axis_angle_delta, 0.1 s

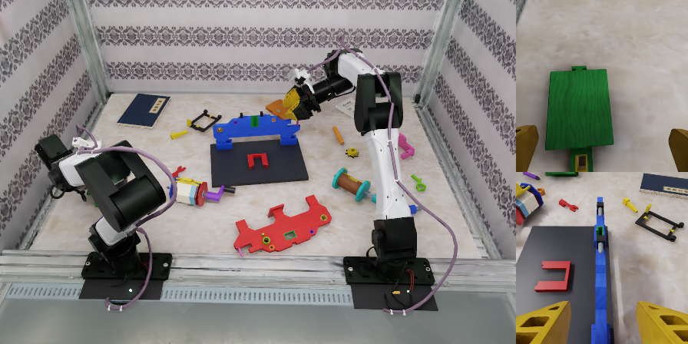R 455 -79 139, -10 87 -48, 99 12 1, 44. L 219 412 74, 72 1 -69, 4 -100 4, 89. Camera -534 -14 820, 73 2 -69, 2 -100 0

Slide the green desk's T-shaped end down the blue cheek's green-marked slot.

right rotation: -0.27 0.55 -0.79 0.1
left position: -0.3 1.5 -0.8; rotation: 0.38 0.29 0.88 5.1; gripper: 9.0
